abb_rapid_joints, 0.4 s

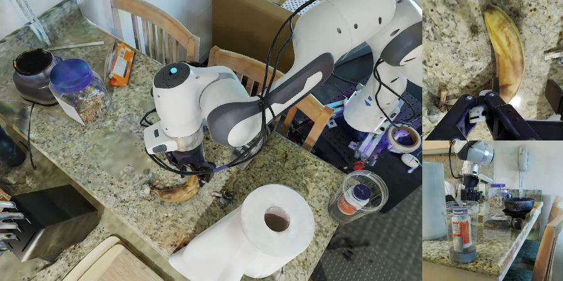R joints 0 33 -11 -77 18 111 -42, 721 -56 68, 3 17 -99, -43 89 14, 56. Camera 868 250 831, -28 -42 -86, -83 55 0
MoveAbsJ [-0.1,33.3,-10.7,-77.5,18.2,110.8,-41.5], vmax, fine, tool0;
g_MoveTo 56.4;

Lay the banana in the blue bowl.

MoveAbsJ [0.9,37.0,-11.0,-78.8,17.5,116.0,-40.9], vmax, fine, tool0;
g_MoveTo 56.0;
